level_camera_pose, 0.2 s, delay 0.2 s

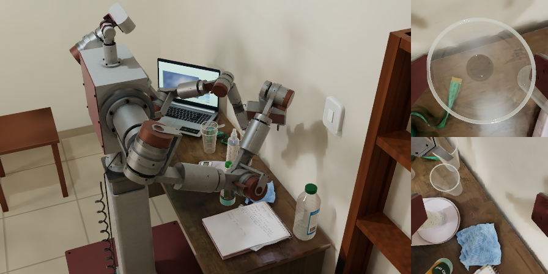R 246 1047 1609, 13 84 52, 97 -1 -23, 84. L 196 1221 1829, 35 93 3, 10 -1 -100, 78. Camera 1335, 0 56 83, 100 0 0
R561762652513584552597499477084 L549805707535593503510499400078

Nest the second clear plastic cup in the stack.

L549793707535594497494499400077
